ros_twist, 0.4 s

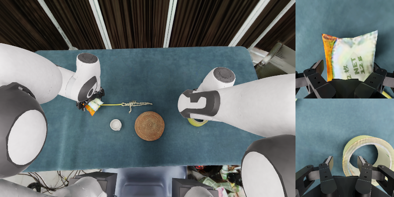R 437 -240 44, 0 -1 -100, -95 -32 0, 50. L 409 305 31, -24 22 -94, 70 -63 -33, 85. Camera 157 -11 818, 37 3 -93, 8 -100 0

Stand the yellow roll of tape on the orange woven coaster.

right_twist: {linear: {x: 0.000, y: 0.000, z: 0.000}, angular: {x: 0.00, y: 0.00, z: 0.00}}
right_gripper: {position: 0.010}
left_twist: {linear: {x: -0.001, y: -0.001, z: 0.001}, angular: {x: 0.00, y: 0.00, z: 0.00}}
left_gripper: {position: 0.085}
